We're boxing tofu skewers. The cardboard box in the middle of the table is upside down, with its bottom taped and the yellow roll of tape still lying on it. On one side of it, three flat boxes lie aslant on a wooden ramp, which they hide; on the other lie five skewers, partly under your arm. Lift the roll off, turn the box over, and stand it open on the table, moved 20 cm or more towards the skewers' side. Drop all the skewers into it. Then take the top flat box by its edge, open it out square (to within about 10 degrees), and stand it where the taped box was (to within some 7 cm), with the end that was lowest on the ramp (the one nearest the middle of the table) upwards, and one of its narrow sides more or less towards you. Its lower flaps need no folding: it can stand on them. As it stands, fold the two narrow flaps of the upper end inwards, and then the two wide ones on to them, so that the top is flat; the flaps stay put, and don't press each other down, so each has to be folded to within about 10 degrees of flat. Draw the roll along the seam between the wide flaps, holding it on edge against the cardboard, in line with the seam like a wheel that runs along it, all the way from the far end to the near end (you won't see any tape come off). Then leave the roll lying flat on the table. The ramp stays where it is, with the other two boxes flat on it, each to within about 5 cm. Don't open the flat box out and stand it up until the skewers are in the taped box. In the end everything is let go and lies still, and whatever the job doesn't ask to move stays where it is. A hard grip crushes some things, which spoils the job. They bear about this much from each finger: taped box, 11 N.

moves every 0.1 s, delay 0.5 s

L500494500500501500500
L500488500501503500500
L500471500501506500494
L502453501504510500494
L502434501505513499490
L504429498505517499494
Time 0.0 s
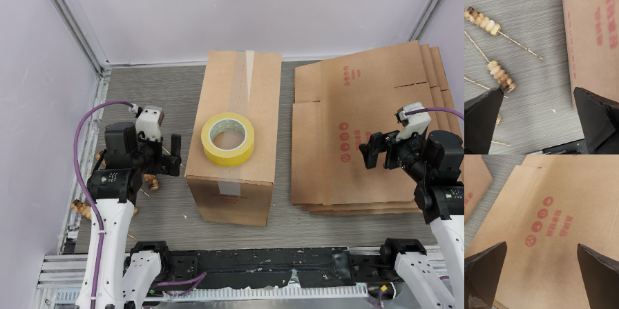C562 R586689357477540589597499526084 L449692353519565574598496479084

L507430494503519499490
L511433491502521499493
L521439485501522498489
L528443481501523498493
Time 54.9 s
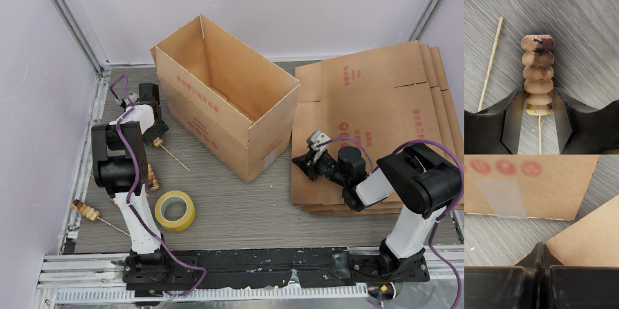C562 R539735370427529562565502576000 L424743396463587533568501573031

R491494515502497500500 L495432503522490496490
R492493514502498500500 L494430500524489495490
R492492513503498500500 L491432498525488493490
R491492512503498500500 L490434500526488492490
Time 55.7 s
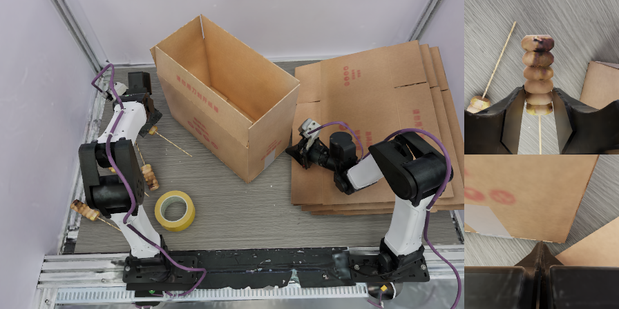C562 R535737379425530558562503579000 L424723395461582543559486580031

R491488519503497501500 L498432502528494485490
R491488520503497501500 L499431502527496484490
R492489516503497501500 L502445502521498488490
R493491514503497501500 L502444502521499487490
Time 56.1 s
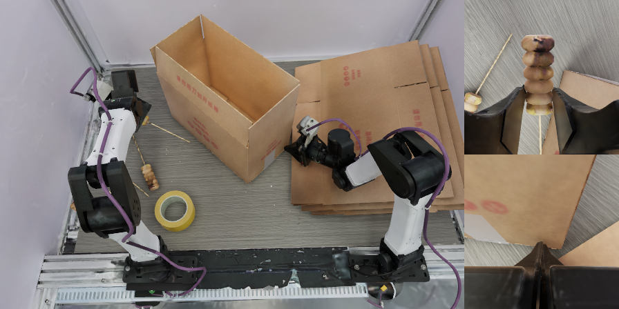C562 R534737381424530558562503579000 L420707395460573555545463581031

R494491515502498501500 L503438503522500487490
R494491514502498501500 L503440502520501489490
R493491517502498501500 L501428502523500489490
R493490517503498501500 L503420502525500488490
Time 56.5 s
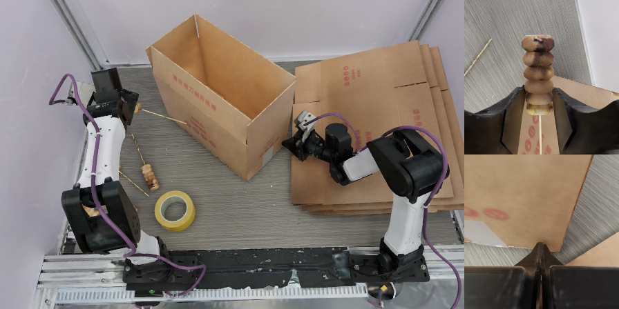C562 R532735385423529558561502579000 L417694395463566566531442575031

R493490516503498501500 L504429500522501489490
R492489518503498501500 L503426498522501488490
R491488520503499501500 L504425497522502486490
R491489519 L505433497520503488490
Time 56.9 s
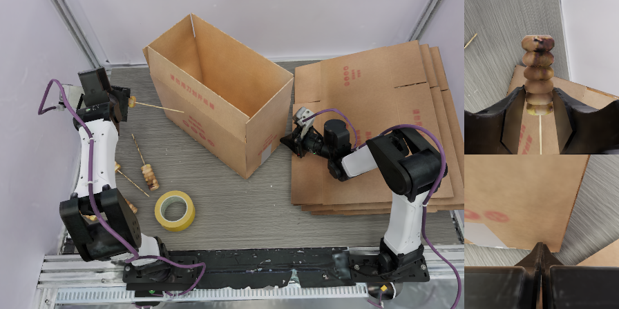C562 R531734387423528557560503580000 L416687395467563571520431570031

R490488521 L506431494520503487490
R489487522 L508430493520504485490
R488486525 L508431493519504486490
R487486527502500501500 L508435492518504489490
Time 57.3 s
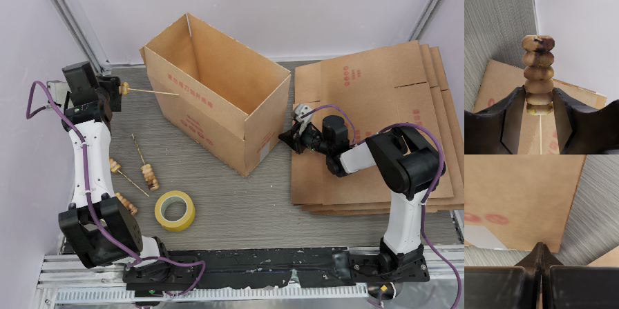C562 R530733390422528556559503581000 L414675397471555578509420560031

R487486526 L510451491513505493490
R485486525502500502500 L511463491510505496490
R485487524 L510466490508505499490
R483487523 L509467491508504501490
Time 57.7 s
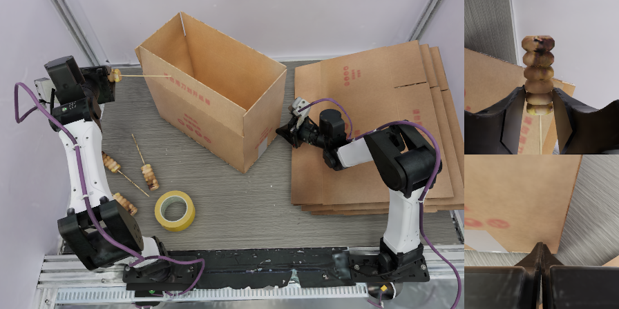C562 R528731395422527556559502581000 L413664398476548584496413549031

R482486522501500501500 L508467490508504502490
R480486521 L508467491508504502490
R479487520501500502500 L507469491507503502490
R477486519 L505476493506502502490
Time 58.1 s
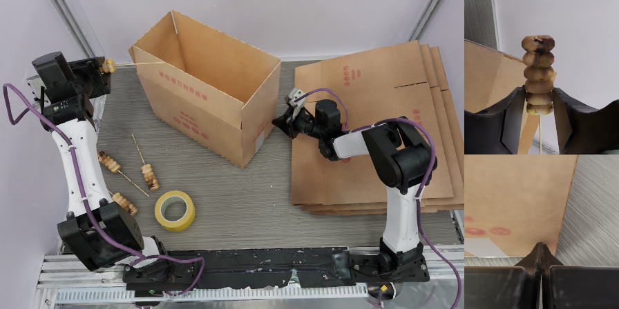C562 R525729402421525556559501581000 L413658398480545587488410543031

R476488518 L503489496503502501490
R476486518501500502500 L501502500
R475486517 L498508503
R475486516 L499509503
